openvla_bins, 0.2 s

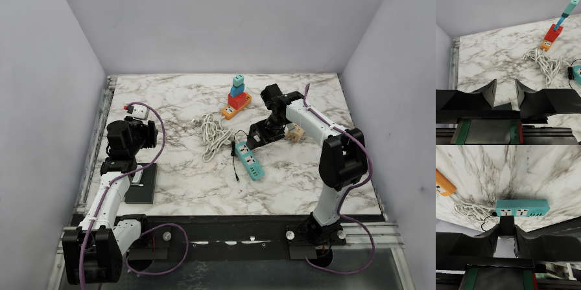R 138 -12 981, -22 44 87, 44 84 -31, 37. L -242 -56 924, 21 -63 75, 97 20 -11, 45. Camera 960, 0 -49 -87

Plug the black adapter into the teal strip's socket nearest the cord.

128 128 128 128 128 128 0 128 128 128 128 128 128 128
